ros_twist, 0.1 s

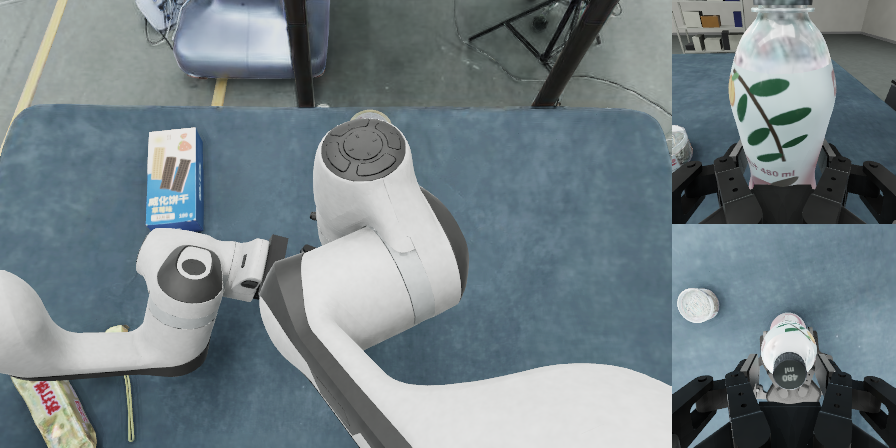R 426 -21 211, 0 0 -100, -98 21 0, 51. L 423 -13 82, -11 -93 -34, -99 11 1, 61. Camera 215 -7 867, 40 2 -92, 2 -100 -1

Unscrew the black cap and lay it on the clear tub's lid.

right_twist: {linear: {x: 0.000, y: 0.000, z: 0.000}, angular: {x: 0.00, y: 0.00, z: 0.00}}
right_gripper: {position: 0.051}
left_twist: {linear: {x: 0.000, y: 0.000, z: 0.000}, angular: {x: 0.00, y: 0.00, z: 0.00}}
left_gripper: {position: 0.021}
